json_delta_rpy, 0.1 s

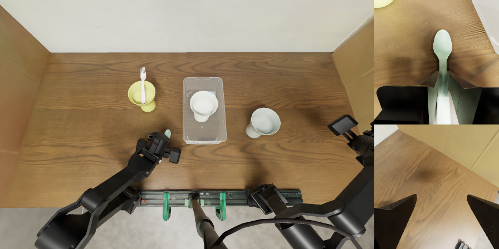R 189 -518 245, 35 -50 -79, -82 -58 1, 84. L 220 138 16, 48 -14 -87, -27 -96 1, 11. Camera 62 31 788, 32 -1 -95, 0 -100 0

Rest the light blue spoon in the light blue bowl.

{"right": {"grip": 0.99}, "left": {"position": {"x": -3.1, "y": 0.9, "z": 6.6}, "rotation": {"roll": -0.2, "pitch": -0.1, "yaw": 0.3}, "grip": 0.02}}
